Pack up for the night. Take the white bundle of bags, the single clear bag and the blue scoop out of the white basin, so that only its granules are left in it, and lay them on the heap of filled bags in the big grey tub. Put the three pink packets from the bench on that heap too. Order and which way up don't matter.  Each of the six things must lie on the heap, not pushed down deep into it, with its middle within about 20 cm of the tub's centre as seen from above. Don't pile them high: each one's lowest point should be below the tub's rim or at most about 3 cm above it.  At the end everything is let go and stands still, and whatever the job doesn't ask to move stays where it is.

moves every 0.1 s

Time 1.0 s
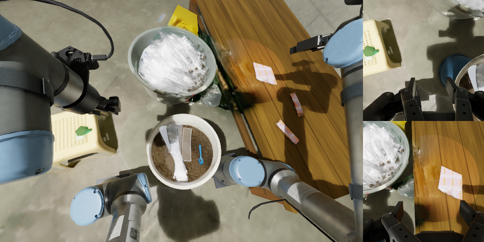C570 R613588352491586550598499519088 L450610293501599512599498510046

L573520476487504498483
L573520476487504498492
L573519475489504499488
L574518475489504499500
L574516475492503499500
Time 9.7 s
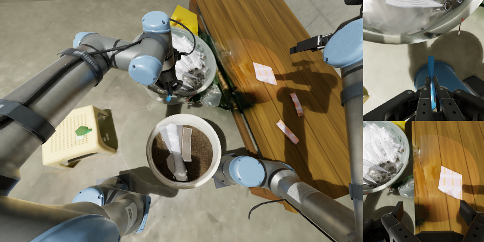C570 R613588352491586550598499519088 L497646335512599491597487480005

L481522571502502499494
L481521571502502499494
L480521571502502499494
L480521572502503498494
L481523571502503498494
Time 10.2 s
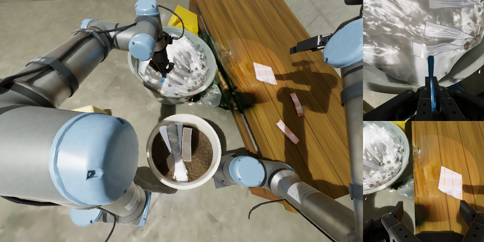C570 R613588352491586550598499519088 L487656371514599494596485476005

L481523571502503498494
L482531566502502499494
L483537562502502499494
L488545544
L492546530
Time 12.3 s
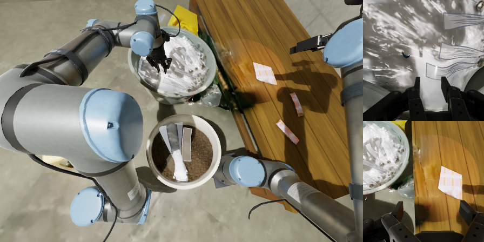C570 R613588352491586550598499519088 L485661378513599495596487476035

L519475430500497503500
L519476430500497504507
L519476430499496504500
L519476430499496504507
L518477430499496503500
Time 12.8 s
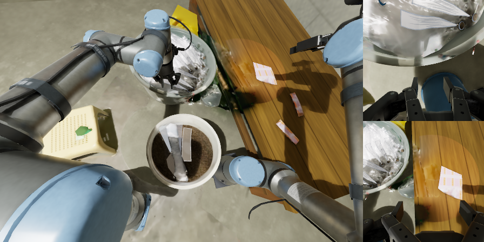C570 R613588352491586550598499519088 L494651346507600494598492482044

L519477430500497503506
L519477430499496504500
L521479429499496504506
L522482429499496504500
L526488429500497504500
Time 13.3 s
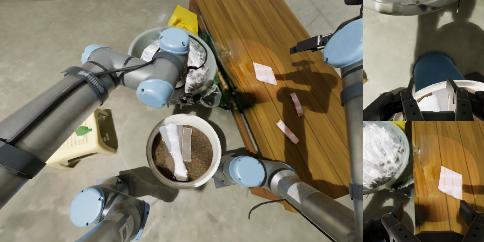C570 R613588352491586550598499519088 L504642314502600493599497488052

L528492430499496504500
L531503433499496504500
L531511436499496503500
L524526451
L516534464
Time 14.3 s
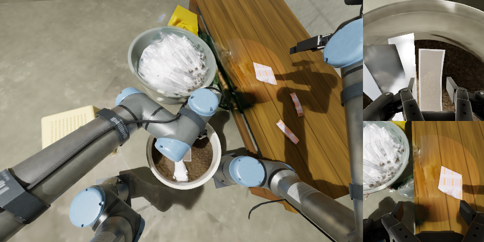C570 R613588352491586550598499519088 L518656283497600492600502493052

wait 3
L501507499
L501515499499500501500
L500516499
L499510500
L499505500
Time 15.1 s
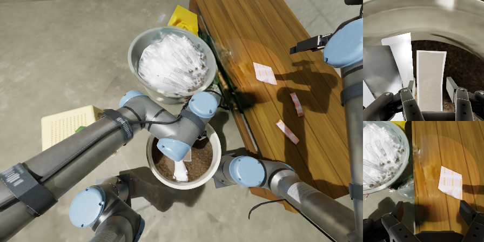C570 R613588352491586550598499519088 L518661283497600491600503493052

L499505500
L499503500
L499502500
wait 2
L499500500
L499499500
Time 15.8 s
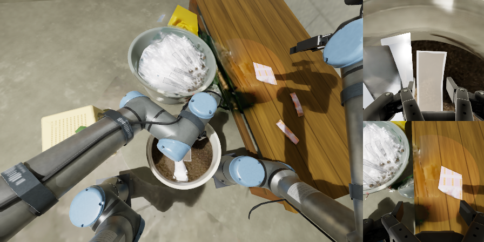C570 R613588352491586550598499519088 L518661283497600491600503493052

L499499500500500500460
L499499500500500500460
L499499500500500500460
L499499499500500500464
L500481500500500500467
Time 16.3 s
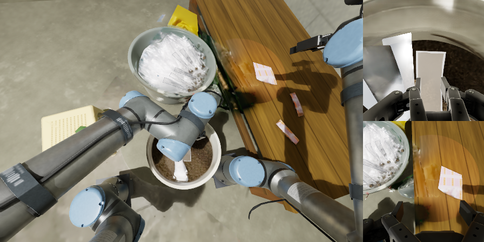C570 R613588352491586550598499519088 L518661283497600491600503493033

L500462500500500500467
L500449501500500500467
L499451500
L500469500
L500486501
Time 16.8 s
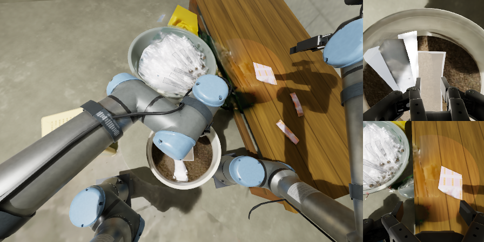C570 R613588352491586550598499519088 L518643283497600491600503493033

hold
hold
L494499515501501500490
L487498529502502499490
L478497551504504499490
L473496561505505499490
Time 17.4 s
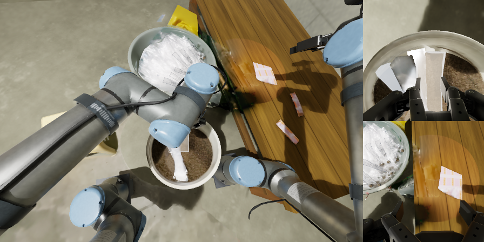C570 R613588352491586550598499519088 L513642294497600494599502490033

L470496569506506500490
L470496569505505500490
L471498570505505500490
L471500570505505499490
L473505570504504499490
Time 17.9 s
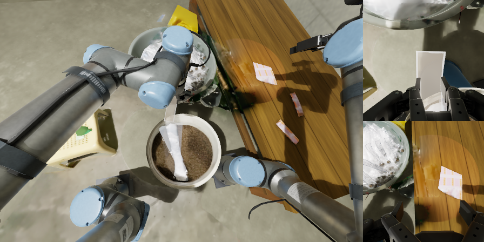C570 R613588352491586550598499519088 L501641323498600502598502482033

L474509570503503500490
L477514571502503500490
L478517570502503500490
L479519570502502500490
L480519570502502500490
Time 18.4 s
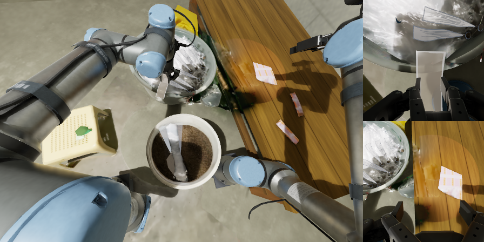C570 R613588352491586550598499519088 L490647355499600506597503478033

L479519570
L479519570502502500490
L479520570502502500490
L480520570502502499490
L479520570502502499490
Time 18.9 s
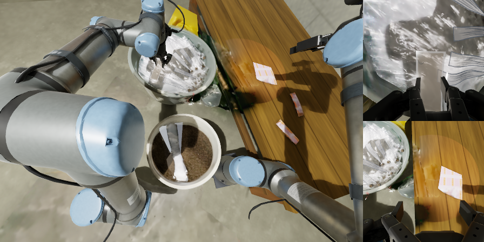C570 R613588352491586550598499519088 L480657390499600510597503475033

L479521569
L481529564502502500490
L483537559
L487544542
L490545529
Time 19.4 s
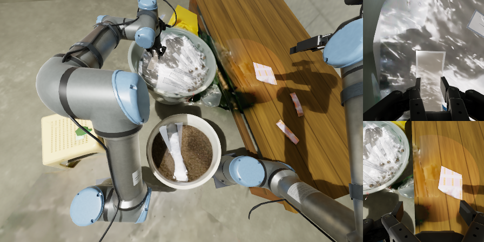C570 R613588352491586550598499519088 L472672415500599512596503473033

L495538513
L497529509
L498515503500501500520
L498508501500501500520
L499501499500500500520
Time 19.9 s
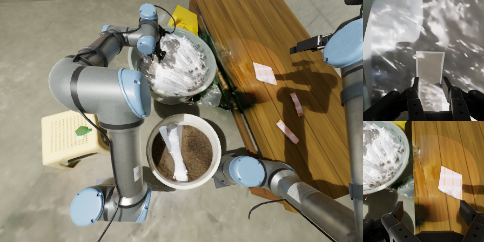C570 R613588352491586550598499519088 L471681418500599512596503472045

L499500500500499500514
hold
hold
hold
L501484496
L502469491
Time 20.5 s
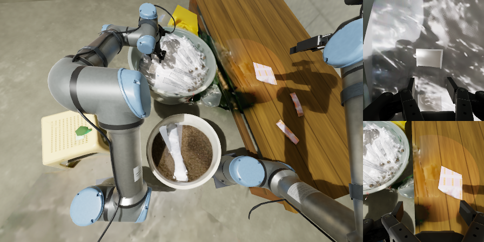C570 R613588352491586550598499519088 L471681418500599512596503473053

L508455473500498500500
L513453457499497501500
L518461440497495501500
L519470435497494501500
L521479430497493501500
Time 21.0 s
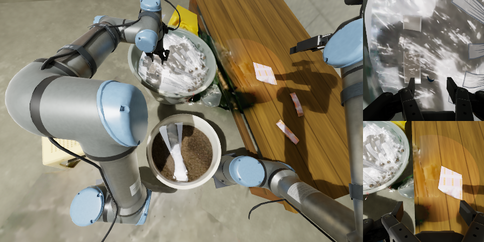C570 R613588352491586550598499519088 L477662395498600508598504479053

L521480429497493501500
L521481429496493501500
L521482429496493501500
L521482429497493501500
L521482429497493501500
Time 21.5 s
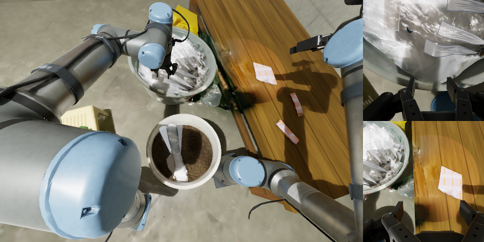C570 R613588352491586550598499519088 L487653363496600503599504490053

L520482428497492501500
L521482429496492502500
L521482428496493502500
L521482429496493501500
L519483428497493501500
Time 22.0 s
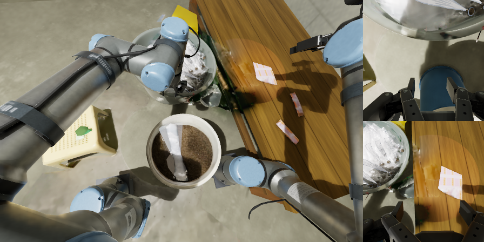C570 R613588352491586550598499519088 L497645330494600496600506501053

L518484428497493501500
L515487426497493501500
L513490425497493501500
L509494424497493501500
L507497424497494501500
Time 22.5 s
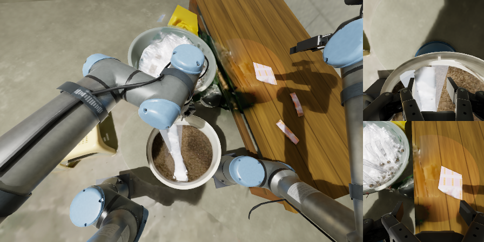C570 R613588352491586550598499519088 L503640300493599491599508511053

L504503425497494501500
L504507427497494501500
L504519441497495501500
L504528455498497500500
L504530475
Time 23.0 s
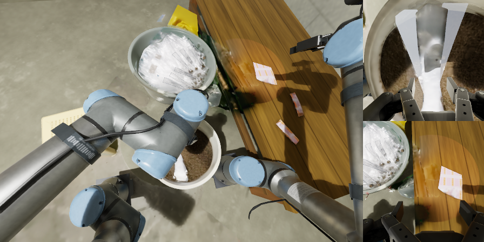C570 R613588352491586550598499519088 L505647270493599486598510519053

L503526485
L502514495
L501507497
hold
hold
L499510500
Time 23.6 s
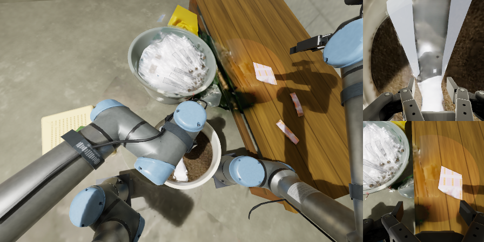C570 R613588352491586550598499519088 L505652267493599486598510519053

L498519501500501501500
L498517501500501501460
L499507501500501501460
L499500500500501500460
L499500500500501500463
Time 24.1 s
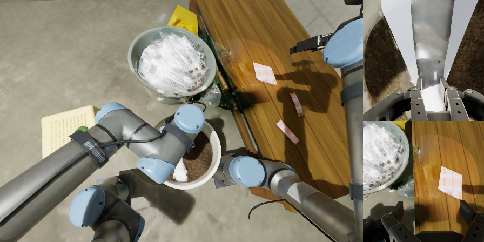C570 R613588352491586550598499519088 L505656268492599486598510517030

L499482500500500500470
L500463500500500500470
L500449501500500500470
L500451500
L500470500
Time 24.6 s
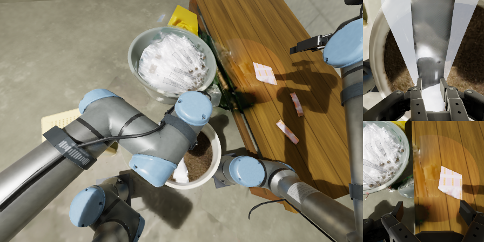C570 R613588352491586550598499519088 L505640267492599486598511517030

L500487501
hold
hold
L502500517500503500490
L504500533500506500490
L508501557501511500490
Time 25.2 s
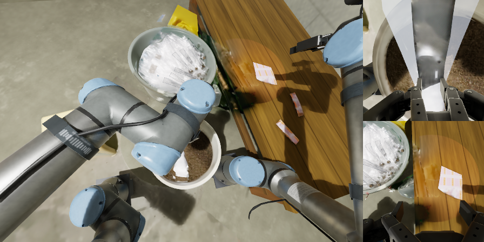C570 R613588352491586550598499519088 L506639275491599486599511512030

L510501568501514500490
L511502578501516500490
L510502578500516500490
L510502578501516500490
L510502577501516500490
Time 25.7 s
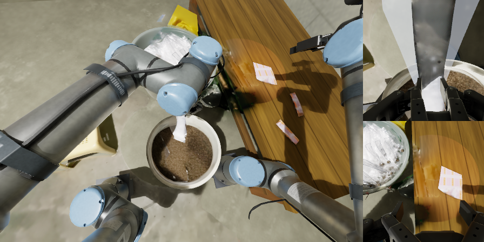C570 R613588352491586550598499519088 L510639306488599489599511491029

L510503577501515500490
L509506578500515500490
R513511499497501500500 L507511577500514500490
R525522497494502499500 L505516577500514500490
R544539495489503499490 L503522575501512500490
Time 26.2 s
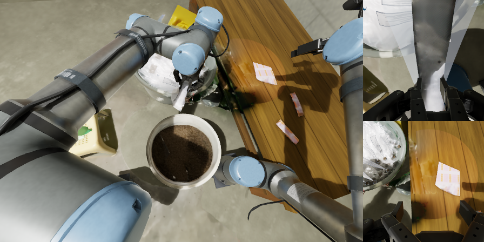C570 R618592352492588547598499518088 L513643341486599493594511468029

R552546495487503499490 L501526574501512500490
R559552494485504499484 L500530572501511501490
R558550494485503499493 L500530573500511501490
R559551494485504498488 L500531573500511500490
R560551494485504498493 L499531572500511500490
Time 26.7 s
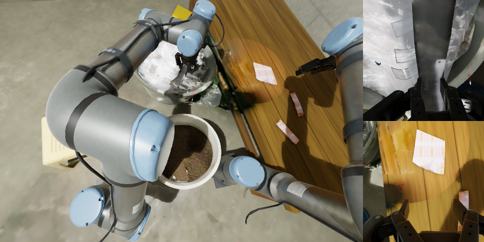C570 R645616349497597525599500512069 L513657378485599497586511450029

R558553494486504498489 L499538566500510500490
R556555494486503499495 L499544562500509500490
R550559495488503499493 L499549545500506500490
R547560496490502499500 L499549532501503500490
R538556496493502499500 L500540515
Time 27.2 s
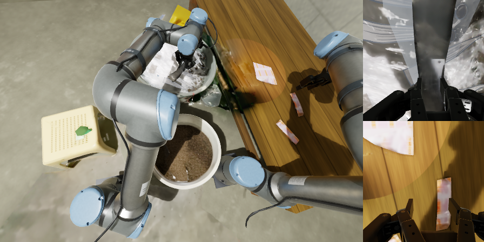C570 R667639347500600507600500508059 L513675399485599499580512442029

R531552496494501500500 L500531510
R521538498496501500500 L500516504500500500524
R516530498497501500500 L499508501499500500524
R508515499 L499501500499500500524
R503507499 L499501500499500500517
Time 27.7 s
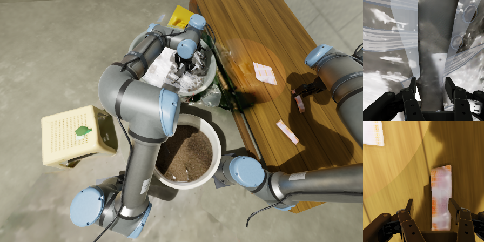C570 R677656346500600501600500506058 L513682401485599499580512442051

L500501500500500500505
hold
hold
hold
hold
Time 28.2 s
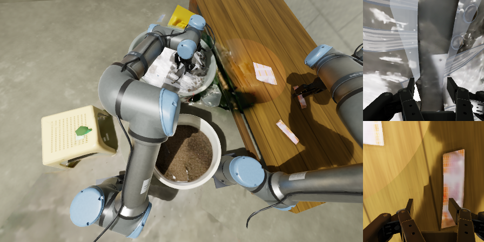C570 R677657346500600500600500506058 L513683401485599499580512442053

R508499509 L500485500
R515497518500499500500 L501471500
R522498527 L502454501
R523500527499498500500 L502448501
R519502522 L502453501
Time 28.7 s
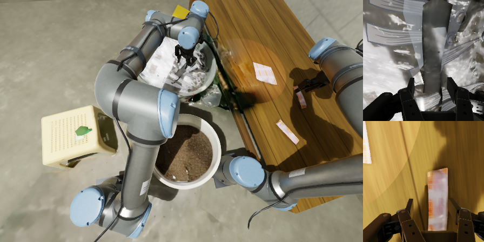C570 R684656355500600500600500507058 L513668402485599498580511442053

R515502517 L502461500
R507502508 L502479500
R504501504 L502489500
L501498500
hold
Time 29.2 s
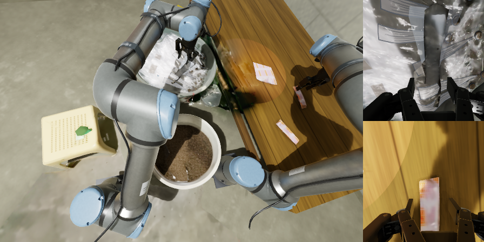C570 R687656359500600500600500508058 L513660402485599499580511442053

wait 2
R500512500
R500524501
R500521501
R500509501
hold
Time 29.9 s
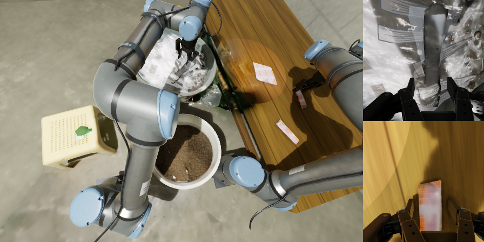C570 R687662359500600500600500508058 L514660402485599499580512442053

hold
R500501500
R500502500
R500503500
R500504500
R500504500
R500502500
R500502500
